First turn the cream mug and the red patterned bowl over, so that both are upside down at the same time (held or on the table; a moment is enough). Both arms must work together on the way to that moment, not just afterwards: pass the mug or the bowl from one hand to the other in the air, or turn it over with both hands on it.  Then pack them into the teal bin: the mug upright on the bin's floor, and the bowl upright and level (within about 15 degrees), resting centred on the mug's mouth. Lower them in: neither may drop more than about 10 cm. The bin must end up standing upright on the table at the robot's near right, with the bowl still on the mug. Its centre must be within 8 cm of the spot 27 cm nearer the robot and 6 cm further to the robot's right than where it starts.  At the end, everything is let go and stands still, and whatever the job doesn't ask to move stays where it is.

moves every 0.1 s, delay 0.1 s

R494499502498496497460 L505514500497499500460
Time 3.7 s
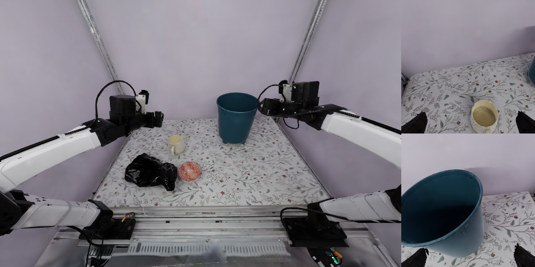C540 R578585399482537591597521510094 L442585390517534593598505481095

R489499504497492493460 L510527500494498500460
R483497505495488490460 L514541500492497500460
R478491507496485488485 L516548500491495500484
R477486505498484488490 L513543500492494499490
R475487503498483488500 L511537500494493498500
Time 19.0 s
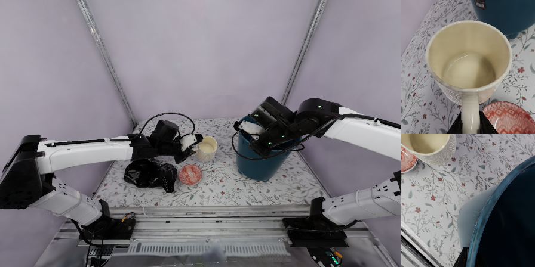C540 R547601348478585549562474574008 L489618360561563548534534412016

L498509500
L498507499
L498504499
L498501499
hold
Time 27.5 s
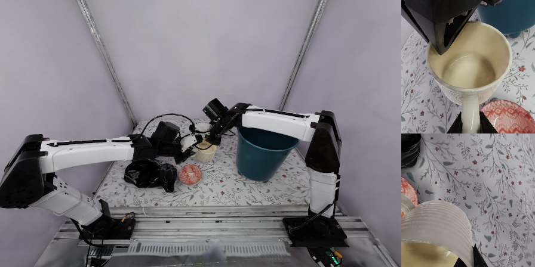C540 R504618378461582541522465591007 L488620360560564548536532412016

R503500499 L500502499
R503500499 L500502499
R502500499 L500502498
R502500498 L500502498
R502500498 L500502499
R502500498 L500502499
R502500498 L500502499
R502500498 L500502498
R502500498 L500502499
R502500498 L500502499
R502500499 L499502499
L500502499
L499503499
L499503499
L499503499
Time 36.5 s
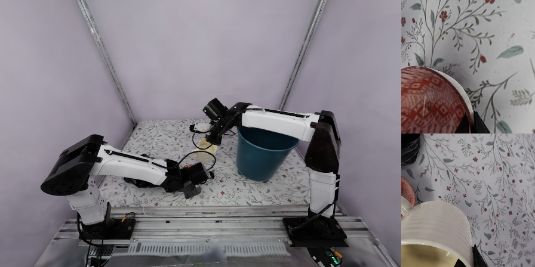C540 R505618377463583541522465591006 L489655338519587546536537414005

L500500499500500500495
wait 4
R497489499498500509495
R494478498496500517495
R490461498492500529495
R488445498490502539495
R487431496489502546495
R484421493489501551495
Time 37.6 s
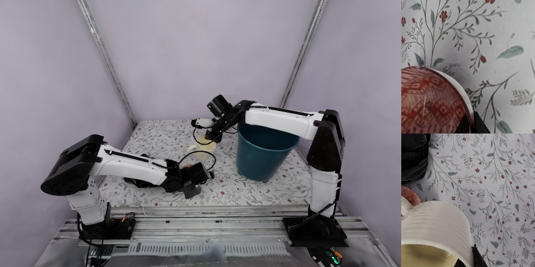C540 R503613379449579535529478593006 L489655338519587546536537414005

R481417491488499553495 L503483504500500497495
R480416490487497553495 L507466508500499493495
R482415491486496553495 L516445518500498483495
R485412491486495553495 L525425530501496473495
R490406490486493553495 L535408545503494461495
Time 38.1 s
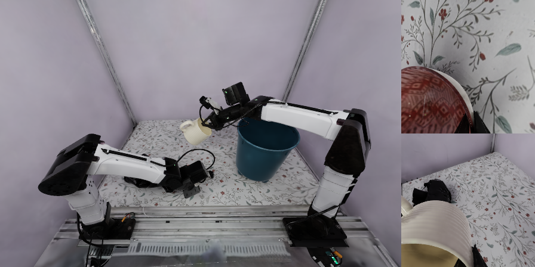C540 R499592380417548528538510592006 L488652339521588543537533413005

R494400489487492554495 L540402552505494454495
R499395488489491554495 L540403553506494450495
R504392486489491554495 L538404553506495447495
R510392485490490553495 L535401552506495445495
R516394485490490553495 L530398551507495443495
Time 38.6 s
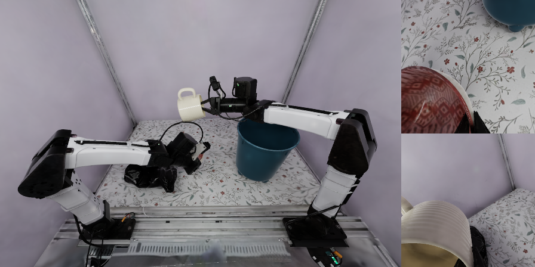C540 R495568381402504522521546586006 L495630356551572547557512419005

R522402487490489552495 L524395550507495442495
R525413491489489551495 L520392548508495442495
R527425496487489550495 L515387548509496441495
R530430500486490549495 L511383547510496440495
R537427500485491551495 L506385546510497440495
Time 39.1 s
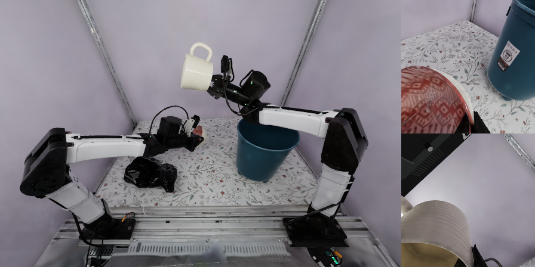C540 R498541379411457513482560578006 L499608375574537556565479427005

R544423497486492553495 L502388545510498441495
R548425494487491555495 L497386544511498441495
R549431492486489555495 L491376542513498439495
R549443495485487554495 L484369538516499437495
R549453499484486552495 L477368534517499437495
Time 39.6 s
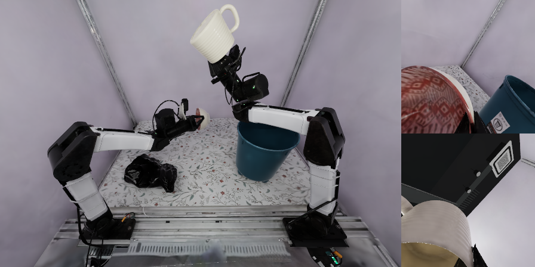C540 R508518379443419514445550566006 L500591394577497564552446434005

R546463504484486547495 L469374529518499438495
R542472507484487542495 L463381526517499439495
R532483509485489532495 L455388522517499439495
R522491510487491524495 L449394520516498439495
R509500512489493513495 L443401516515499440495
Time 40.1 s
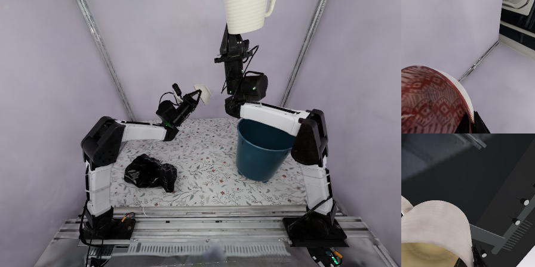C540 R524502376488402518418520553006 L497565411559451564517430431005

R498506514490495506495 L439409513515499441495
R489510515491496500495 L435417509514500441495
R485510514492497497495 L432425506513500442495
R482510513493497495495 L433437502512501447495
R482509512494497495495 L435446500510502451495
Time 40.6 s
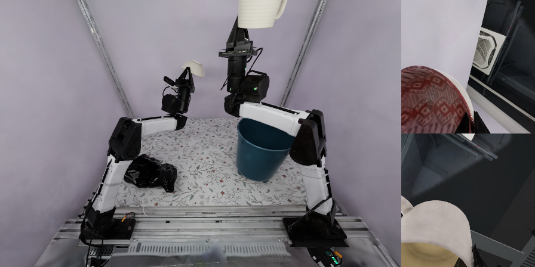C540 R529500377501402522414510550006 L483542422516421560479438424005

R482509512494498495495 L444458497509502461495
R484508512494499495495 L454467495507502469495
R489506510495499495495 L468477495505502481495
R495503506497500497495 L478483494504501488495
L485485494504501494495
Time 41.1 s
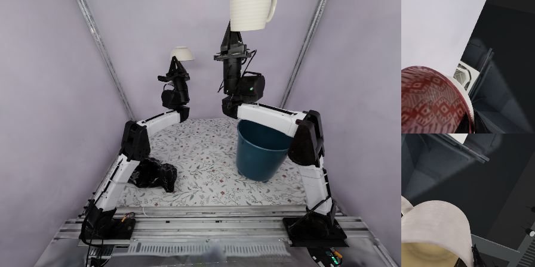C540 R524503380496404527413517547006 L470533423484418555458455421005

R503500498 L488485493505501496495
R505501499497502494495 L498484488508498505495
R506502501493504487495 L507485483511496514495
R510502501487506478495 L520486477516493526495
R518493493486508473495 L532489471519490536495
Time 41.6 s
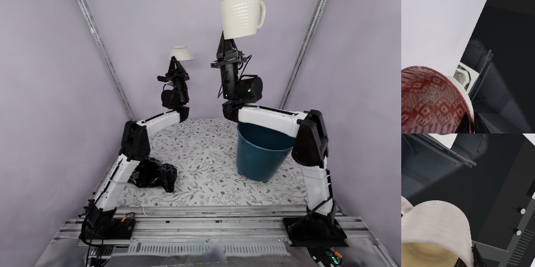C540 R519510384485409538416532544006 L470533423486417554460455420005

R528489486488509470495 L538488465521488542495
R531489482489510469495 L539483458524487544495
R529499482489509467495 L535475450528488544495
R523513487486508465495 L529464442532488542495
R520528491484508463495 L526462440533488541495
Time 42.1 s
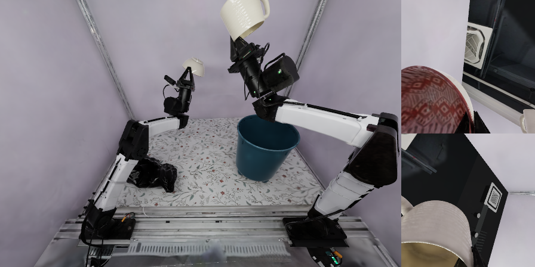C540 R527512383457432560440570537006 L487544421527415546491450414005

R520536494483508462495 L525467441533488540495
R524541492483508462495 L526477445532488540495
R528540488484508462495 L526486450531487541495
R533539484485508463495 L526494454531487541495
R536535481486507464495 L524499456531488541495
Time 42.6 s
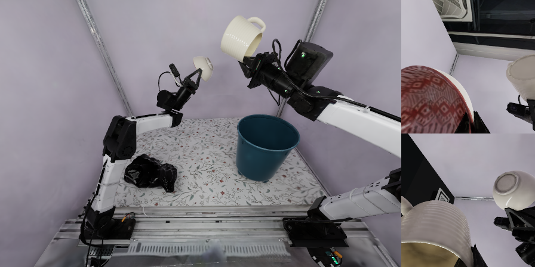C540 R534531381439479577485598514006 L500544407567431528517478404005

R540528479488506465495 L522502455532489540495
R543519478490506467495 L520505454532490539495
R546513476492505468495 L517509453533491539495
R546512476493504468495 L516513452533492539495
R548513478493504468495 L513519451533494539495
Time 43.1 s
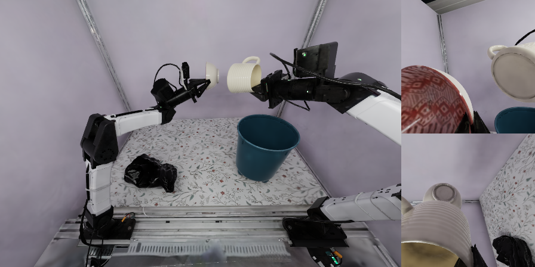C540 R547556374446535577534592482006 L509552396592467521527515405005

R549515482493505467495 L509524453533494539495
R549518486492505466495 L504529455533495540495
R549520491491505465495 L501532458533495540495
R545520496491504467495 L497532460534496541495
R543518499491504470495 L493527463534497540495
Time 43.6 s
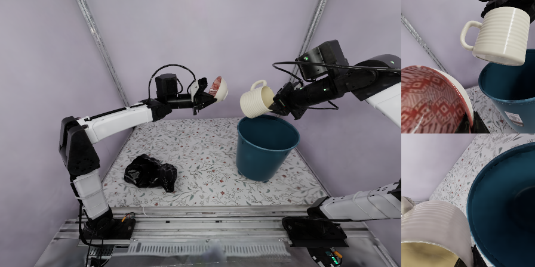C540 R563570363469570564569563464006 L515568380598511519511550414005

R534508502496504477495 L489518465535498539495
R527499506500503482495 L485510466536499538495
R517489511506502490495 L482505467536501537495
R510483515509502495495 L481503469536502537495
R506480519512502498495 L480500475533502534495
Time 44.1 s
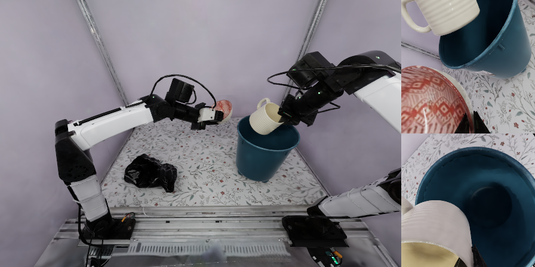C540 R574579358491586550582535455006 L515586366580554525476568431005

R503479520512503500495 L480497481531501532495
R502479521513503500495 L483493489525501524495
R502479521513503501495 L486491496521500518495
R501481520512503501495 L492491503515499510495
R499484518510502502495 L496490506511499505495
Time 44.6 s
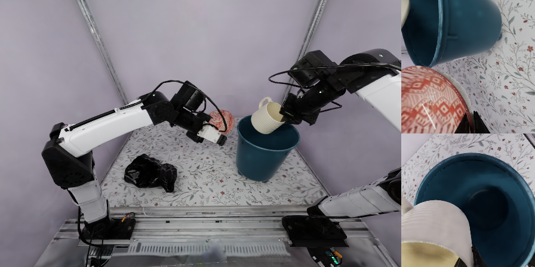C540 R575578358493585552583534456006 L510591355559572536447568450005

R497488515508501502495 L500486508509499500495
R495492511506500502495 L503481507508500497495
R496496507503500502495 L505478506508501495495
R497498504 L505478505507501495495
R498500501 L505479505506500495495
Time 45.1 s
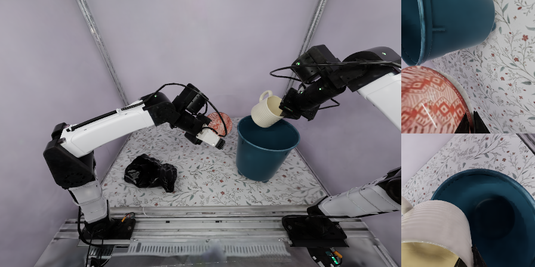C540 R575574363493580559582538457006 L508593356554575539443566452005

L505482504505500495495
L504488503503500496495
L502495502502500498495
L501497500
hold
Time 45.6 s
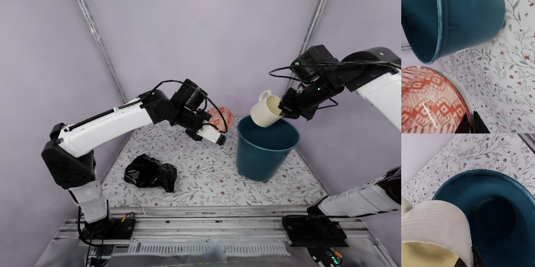C540 R575575363493580559582538457006 L509588358556571543445570455005

hold
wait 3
R499511497496499498495
R499520496492499496495
R498535494487500493495
R498549492482500491495
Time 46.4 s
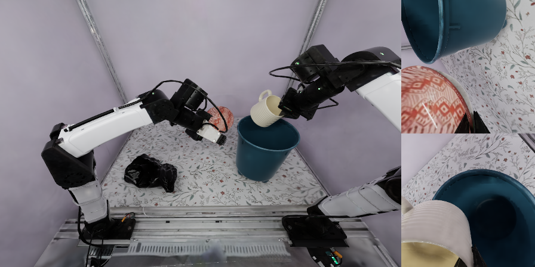C540 R575575363493581559582539457006 L509588358556571543445571455005

R498561490477500488495
R498564488475500487495
R497562486475499487495
R498561485476500487495
R499561484477500487495
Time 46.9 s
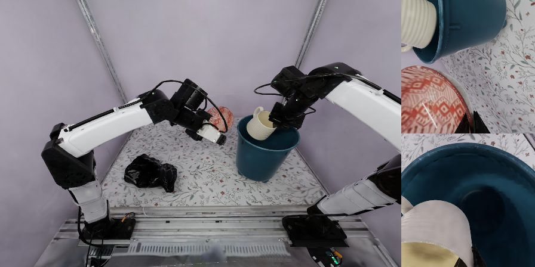C540 R573591363502591542585521451006 L509588358556571543445571455005

R499562485477500486495
R500550486481500488495
R500549488484500490495
R501549488486501491495
R502545487487501491495
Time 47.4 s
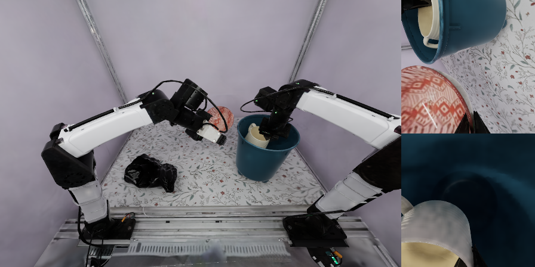C540 R572608363511596524586503449006 L509588358556571543445571455005

R502549486488501491495
R503552487489501492495
R505547485491500493495
R506548485492501493495
R506546487493501494495
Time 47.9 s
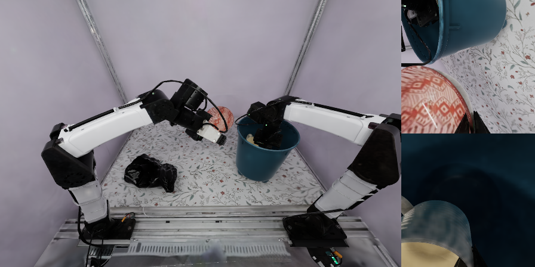C540 R571623363515597518585496448006 L509588358556571543445571456005

R507546486493501494495
R507542486493501494495
R507537486494501494495
R508531485494501494495
R509528484494500494495
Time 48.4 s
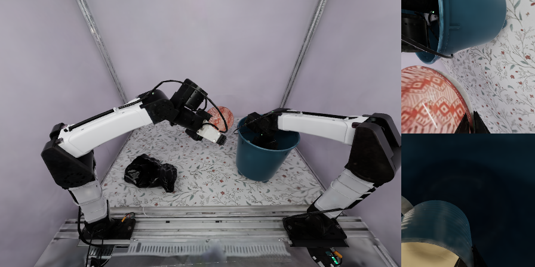C540 R571635364516597518585496447006 L509588358556571543445571456005

R509525483493500493495
R509522483493500493495
R509521483493500493495
R510521482493500493495
R510522481493500493495
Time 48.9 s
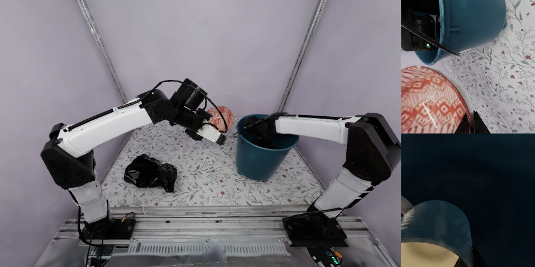C540 R570640364515597518584497446006 L509588358556570543445571456005

R510521481492500493495
R511519480492500493495
R511516480492500493495
R511514479492499493495
R511513479492499493495
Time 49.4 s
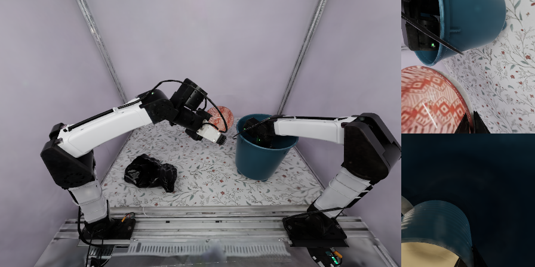C540 R570642365515597518584497446006 L509588358556570543445571456005

R511513479492499493495
R511513479492500493495
R510511480493500493495
R508506485494500494495
R508502489496500495495
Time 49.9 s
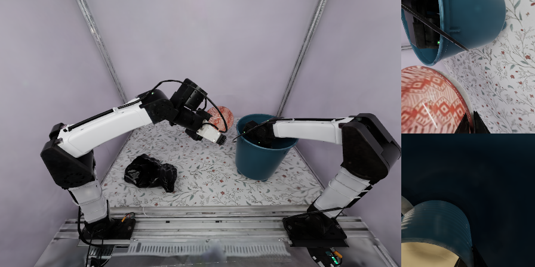C540 R571645362517597515584493447006 L509588358556571543445571456005

R507500494497500496495
R506500495498500497495
R503500498
hold
hold
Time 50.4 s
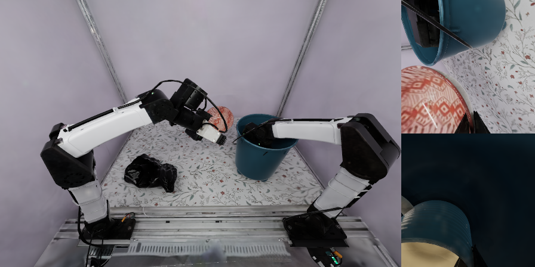C540 R573645360521597512584488447006 L509588358556571543445571456005

hold
hold
R499500501500500501521
R499500501500500501521
R499500501500500501518
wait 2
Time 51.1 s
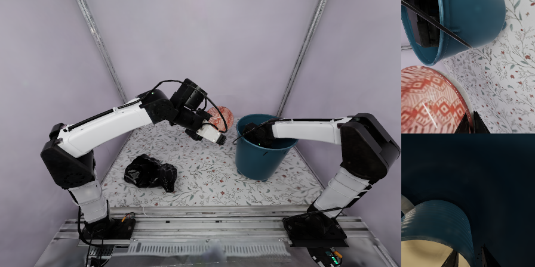C540 R573645360522597512584488447026 L509588358556571543445571456005

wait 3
R498485501
R498470501501499501500
R492450506506496503500
R488438508509492504500
R486431507513488504500
R484429506516485503500
R485433502517484501500
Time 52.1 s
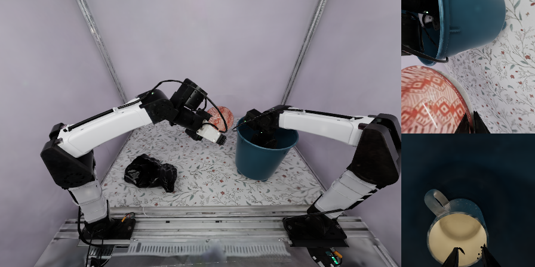C540 R568627365514596525587500450026 L509588358556571543445571456005

R485435499518484500500
R482439497519484500500
R479441495520484500500
R475443493520484500500
R472444492521484499500
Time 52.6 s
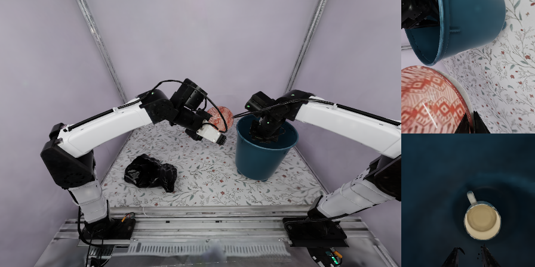C540 R559605365502588547594514469026 L509588358556571543445571456005

R470445492522485500500
R469447491522486500500
R467446492523487501500
R464443494525487503500
R462447497524488504500
